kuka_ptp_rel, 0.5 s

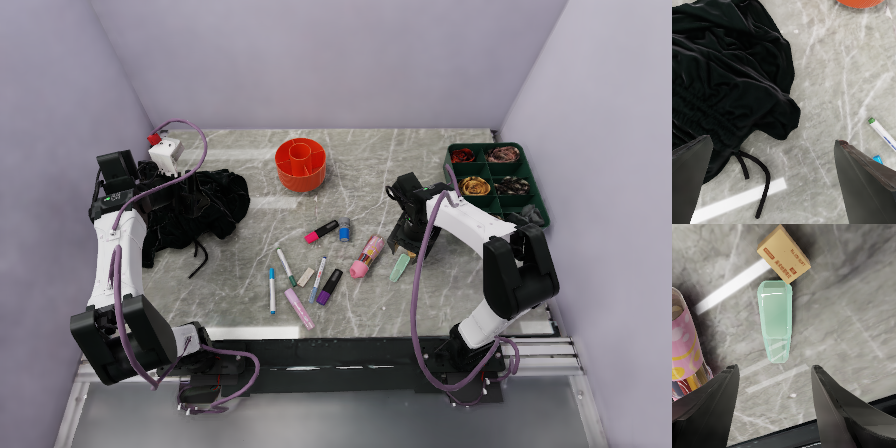R joints 22 93 61 -54 9 54, 249 -193 72, 12 -9 -99, -53 -85 1, 53. L joints 18 73 62 -35 34 20, 332 334 218, 73 -33 -60, -33 -94 12, 86. Camera -175 11 956, 50 -2 -86, -1 -100 2

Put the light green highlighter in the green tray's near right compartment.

R: PTP_REL {A1 -2.52, A2 4.05, A3 -2.32, A4 6.73, A5 -0.22, A6 -2.63}
R: GRIP(52.4)
L: PTP_REL {A1 0.00, A2 0.00, A3 0.00, A4 0.03, A5 -0.06, A6 0.00}
